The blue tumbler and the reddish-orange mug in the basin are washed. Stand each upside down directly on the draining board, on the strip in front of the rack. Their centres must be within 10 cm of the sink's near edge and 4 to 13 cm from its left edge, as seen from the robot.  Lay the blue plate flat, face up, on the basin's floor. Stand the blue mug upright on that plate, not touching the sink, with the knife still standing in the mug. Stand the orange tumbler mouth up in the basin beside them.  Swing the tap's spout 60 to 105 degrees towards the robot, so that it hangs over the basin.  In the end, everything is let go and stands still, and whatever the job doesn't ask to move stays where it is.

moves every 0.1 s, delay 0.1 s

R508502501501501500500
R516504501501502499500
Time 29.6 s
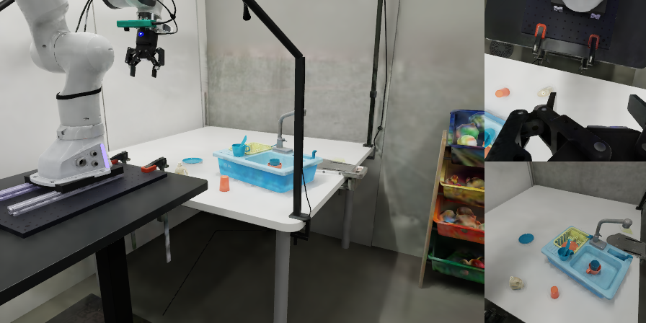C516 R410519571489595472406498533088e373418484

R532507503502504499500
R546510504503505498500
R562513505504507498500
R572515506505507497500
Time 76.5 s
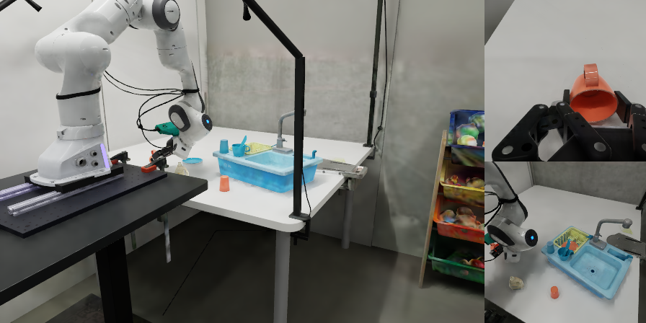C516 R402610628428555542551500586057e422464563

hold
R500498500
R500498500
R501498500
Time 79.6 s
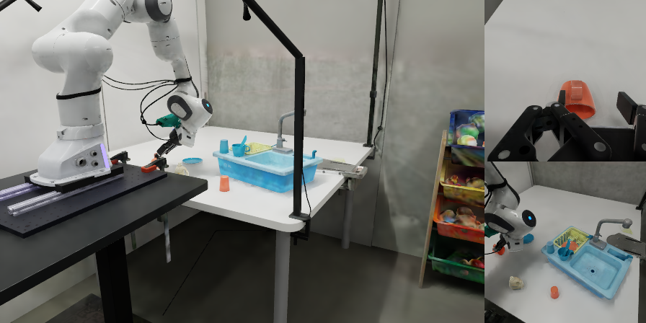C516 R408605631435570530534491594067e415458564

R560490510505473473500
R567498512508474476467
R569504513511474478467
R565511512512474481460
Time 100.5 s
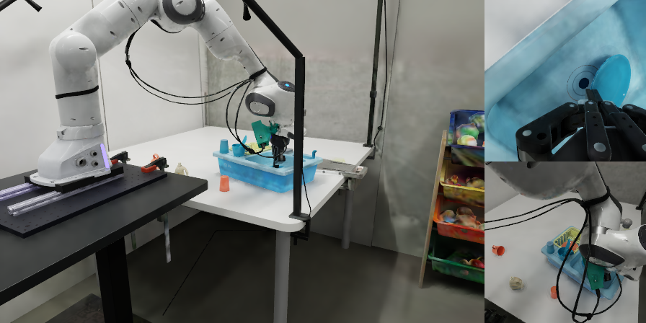C516 R532603576494592539486460591003e449466535

R496496500
R498499500
hold
R501503500
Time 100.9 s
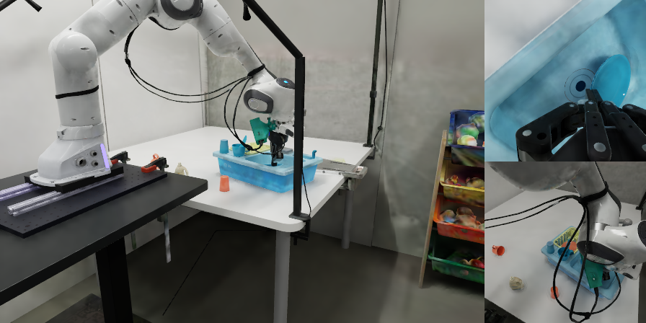C516 R531601576493592539487461591003e447463535

R502502500
R503502501
R503502501
R503502501
R503502501
R503502501
R503502501
R503504501502500499497
R503507501504500500497
R503509501505500500497
R503510501506500500497
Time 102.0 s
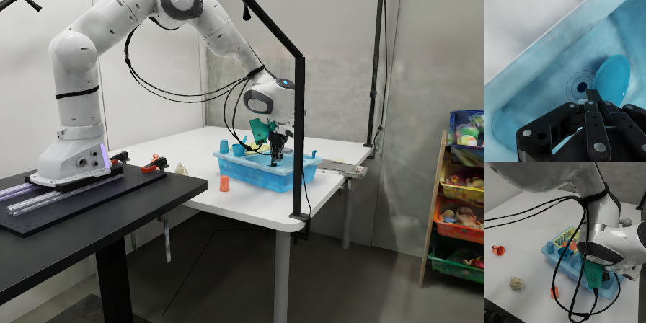C516 R530602575493592539488461591003e448464535

R504507503505499500497
R504505504504499499497
R504502505504499499497
R503501506503499499497
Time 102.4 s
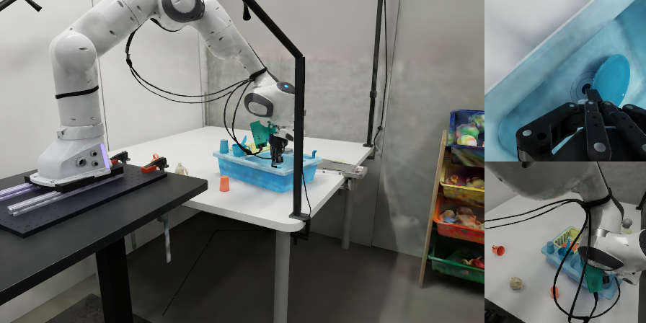C516 R530604574493591541488459590003e449465534

R502502505503499499497
R502502505503499499497
R502502503502499499514
R502502501501500500511
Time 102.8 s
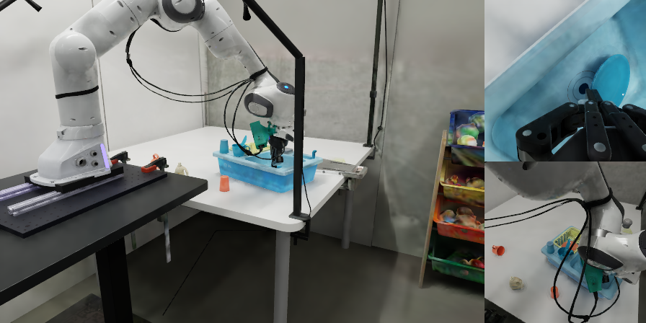C516 R531604576493590542487457589004e449465534

R502492500501500500510
R501482501
R499465500496494501500
R496449499491488502500
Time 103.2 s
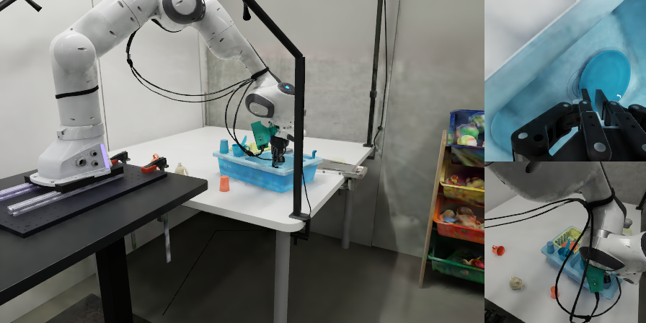C516 R532603576493590543486456589014e449465533

R492431496484480502530
R489418494479475501530
R482415492478469498540
R476416489478466496533
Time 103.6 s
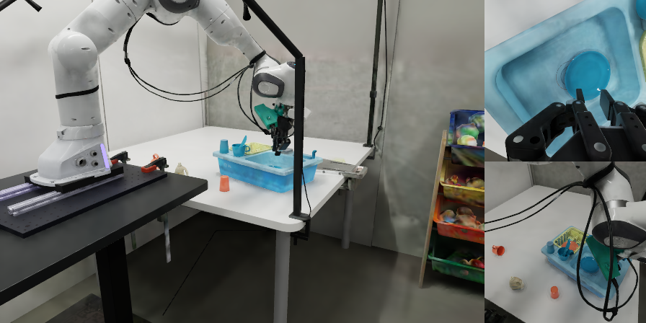C516 R532586576485594531466466588032e444458535

R466429483480463494524
R458440479482459493514
R445461473486456493505
R435477468489454494500
